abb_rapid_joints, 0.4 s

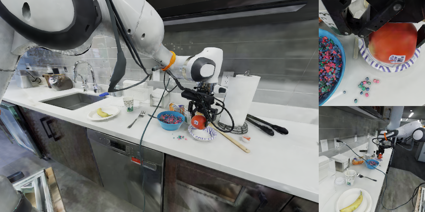R joints -17 34 -4 -82 3 115 -10, 670 -240 97, -1 0 -100, -20 -98 0, 78. Camera 165 -393 402, 70 59 -40, 65 -76 1
MoveAbsJ [-17.0,33.6,-3.5,-81.9,2.6,115.3,-10.4], vmax, fine, tool0;
g_MoveTo 78.5;

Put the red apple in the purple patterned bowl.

MoveAbsJ [-17.6,39.5,-3.2,-77.4,2.7,117.4,-12.2], vmax, fine, tool0;
g_MoveTo 38.2;
